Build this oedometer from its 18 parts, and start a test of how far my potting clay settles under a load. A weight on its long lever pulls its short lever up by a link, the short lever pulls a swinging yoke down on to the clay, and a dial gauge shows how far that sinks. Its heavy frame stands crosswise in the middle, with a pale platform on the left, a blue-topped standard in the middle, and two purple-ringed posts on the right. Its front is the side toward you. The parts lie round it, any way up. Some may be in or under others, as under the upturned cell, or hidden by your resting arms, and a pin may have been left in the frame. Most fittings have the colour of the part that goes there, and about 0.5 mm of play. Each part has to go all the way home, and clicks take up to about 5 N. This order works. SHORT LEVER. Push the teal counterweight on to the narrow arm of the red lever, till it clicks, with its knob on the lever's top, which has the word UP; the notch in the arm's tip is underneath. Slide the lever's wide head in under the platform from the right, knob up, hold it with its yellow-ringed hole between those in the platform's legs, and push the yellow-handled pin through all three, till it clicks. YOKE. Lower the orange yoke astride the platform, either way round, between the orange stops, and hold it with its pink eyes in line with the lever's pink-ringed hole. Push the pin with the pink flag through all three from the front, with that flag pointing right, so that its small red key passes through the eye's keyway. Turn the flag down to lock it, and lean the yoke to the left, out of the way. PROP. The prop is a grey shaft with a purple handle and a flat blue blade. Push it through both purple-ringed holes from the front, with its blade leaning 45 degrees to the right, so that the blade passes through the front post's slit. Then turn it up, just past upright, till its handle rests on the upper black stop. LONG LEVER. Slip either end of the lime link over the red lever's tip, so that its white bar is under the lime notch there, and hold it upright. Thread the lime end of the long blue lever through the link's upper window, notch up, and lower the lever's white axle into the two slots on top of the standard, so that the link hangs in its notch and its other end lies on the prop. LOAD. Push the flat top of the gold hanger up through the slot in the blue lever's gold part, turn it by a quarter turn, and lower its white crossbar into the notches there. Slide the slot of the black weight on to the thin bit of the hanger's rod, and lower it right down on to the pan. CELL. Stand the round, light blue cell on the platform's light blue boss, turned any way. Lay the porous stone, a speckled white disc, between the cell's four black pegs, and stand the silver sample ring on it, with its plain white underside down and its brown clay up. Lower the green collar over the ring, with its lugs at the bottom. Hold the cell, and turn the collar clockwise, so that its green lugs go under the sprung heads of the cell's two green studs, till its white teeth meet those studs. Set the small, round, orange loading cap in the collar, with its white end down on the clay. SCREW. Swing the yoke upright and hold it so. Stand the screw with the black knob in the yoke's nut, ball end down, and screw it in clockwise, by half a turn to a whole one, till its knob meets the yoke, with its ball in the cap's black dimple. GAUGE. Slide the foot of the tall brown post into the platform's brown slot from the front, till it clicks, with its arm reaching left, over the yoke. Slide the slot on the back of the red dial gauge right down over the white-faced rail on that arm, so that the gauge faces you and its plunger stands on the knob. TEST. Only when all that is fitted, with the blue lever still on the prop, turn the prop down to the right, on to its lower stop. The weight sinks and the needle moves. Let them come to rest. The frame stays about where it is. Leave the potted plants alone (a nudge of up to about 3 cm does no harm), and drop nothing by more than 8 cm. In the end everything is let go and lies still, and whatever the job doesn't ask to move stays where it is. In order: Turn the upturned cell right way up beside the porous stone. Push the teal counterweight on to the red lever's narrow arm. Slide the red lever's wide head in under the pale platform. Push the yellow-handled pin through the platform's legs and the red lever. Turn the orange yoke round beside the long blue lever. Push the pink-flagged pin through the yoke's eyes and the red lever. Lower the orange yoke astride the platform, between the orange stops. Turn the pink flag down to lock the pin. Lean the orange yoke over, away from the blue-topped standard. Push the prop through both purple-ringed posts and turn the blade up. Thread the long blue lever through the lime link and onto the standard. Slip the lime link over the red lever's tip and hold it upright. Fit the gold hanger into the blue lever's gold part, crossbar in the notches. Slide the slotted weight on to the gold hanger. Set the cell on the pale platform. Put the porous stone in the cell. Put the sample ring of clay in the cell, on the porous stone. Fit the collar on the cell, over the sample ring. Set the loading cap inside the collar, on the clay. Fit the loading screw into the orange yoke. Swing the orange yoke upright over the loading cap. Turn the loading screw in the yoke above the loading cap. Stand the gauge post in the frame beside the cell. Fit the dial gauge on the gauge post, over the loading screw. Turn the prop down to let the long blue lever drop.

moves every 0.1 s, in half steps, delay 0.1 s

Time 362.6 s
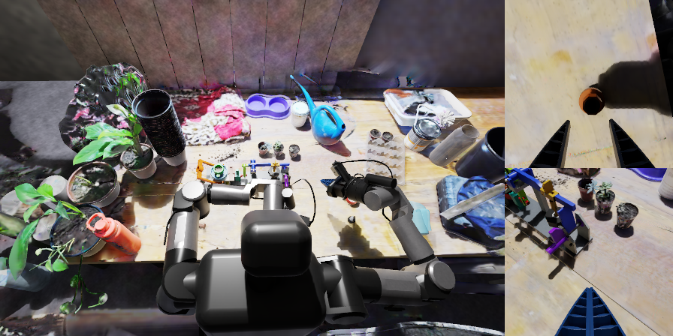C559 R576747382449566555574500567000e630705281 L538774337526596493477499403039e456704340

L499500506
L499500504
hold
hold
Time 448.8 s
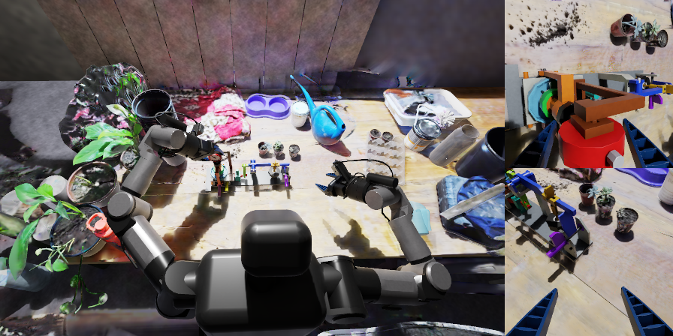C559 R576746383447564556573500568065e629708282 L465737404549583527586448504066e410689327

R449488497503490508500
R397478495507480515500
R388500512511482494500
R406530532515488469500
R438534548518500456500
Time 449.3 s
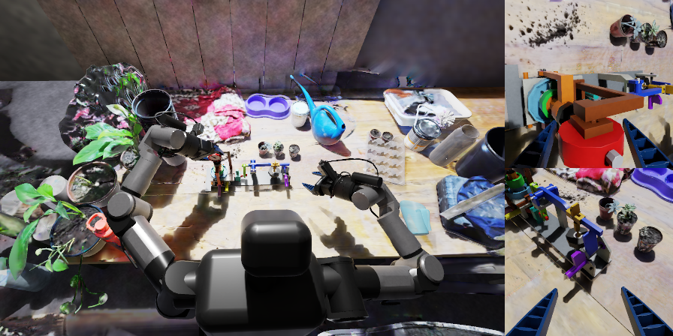C559 R559747385444562555567495574065e626711289 L465737405549583527585448504066e410689326

R465528565521512451500
R480512567525520457460
R483500564528526464460
R491494550531530468472
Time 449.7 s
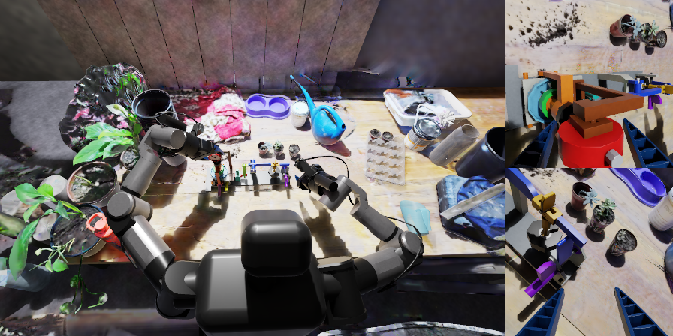C559 R556753399476567570569461561042e619716305 L465737405549583527585448504066e410689326

R493494538531532472491
R497494519534534475500
R499496504537534479500
R492498479541528482500
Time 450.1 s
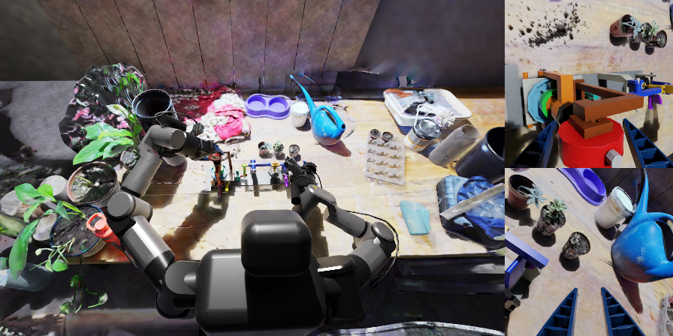C559 R558750407510547588570434528024e606728313 L465737405549583527585448504066e410689326

R487498464544524484500
R469516432543514488500
R453522413543504490500e455572435
R444564415514492487500e468560429
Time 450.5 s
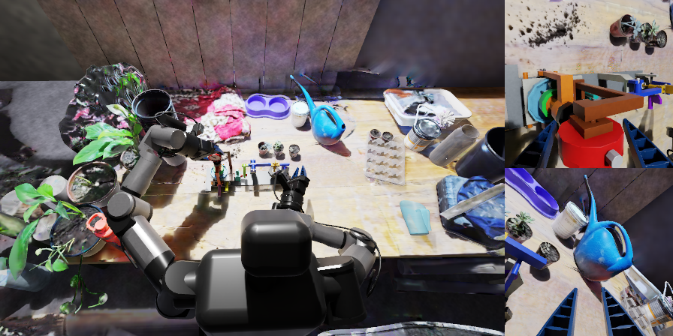C559 R555748397528512595565424490024e595741310 L465737405549583527585448504066e410689326

R441598425490484488500
R451598454486484488500
R457600477484486489500
R479556494491494494500
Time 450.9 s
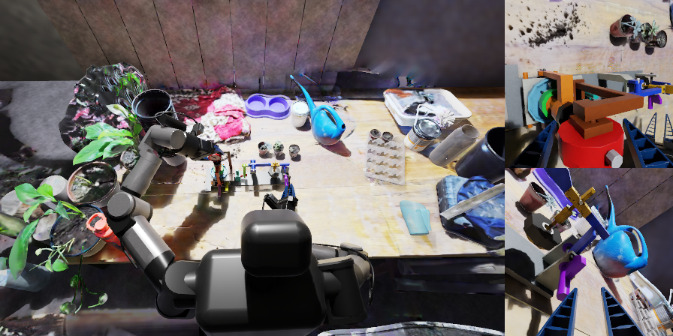C559 R544766385519513597559419499024e591749300 L465737405549583527585448504066e410689326

R493516497e494508487
Re498504490
hold
hold
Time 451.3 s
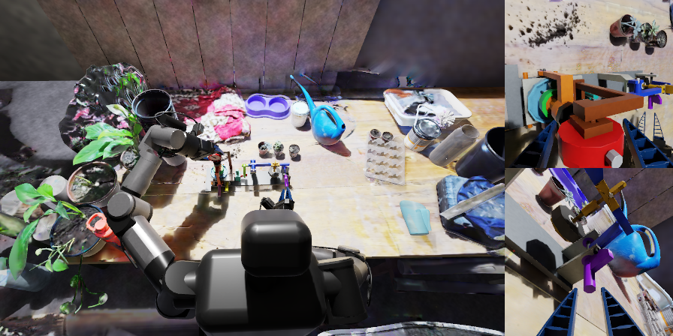C559 R542770385518515597557418502024e589750298 L465737405549583527585448504066e410689326

hold
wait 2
R505502513 L500500500500500500460
R506502521500498500500 L500500500500500500460
R506500523 L500500500500500500460
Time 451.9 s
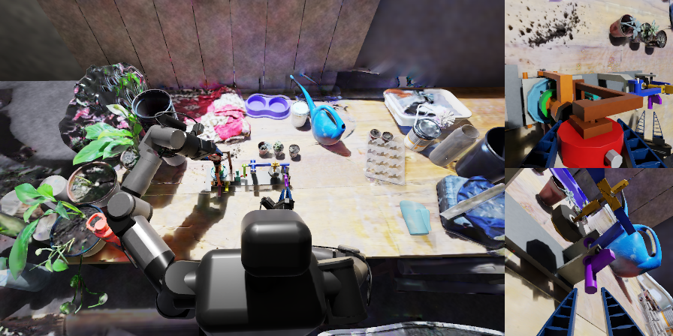C559 R542771386517515597557418503024e589750299 L466737405549583527585448504054e410689326

R505500515 L500500500500500500460
R505500513 L500502500500500500460
R505500513
R505500513 L500504500
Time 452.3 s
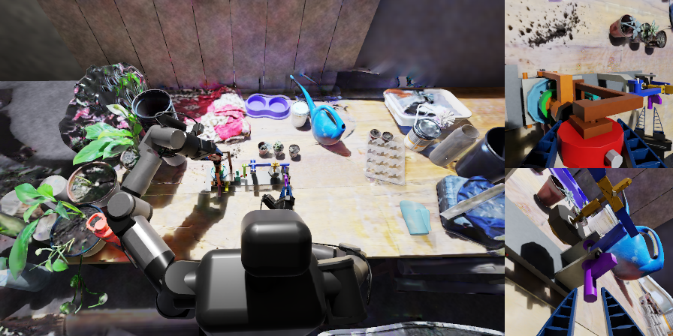C559 R542771389517515597557418503024e589749300 L466737405549583527585448504054e410689326

R504500509 L500504500
R504500509 L502506500
R505500513 L502508500
R504500509 L502506500
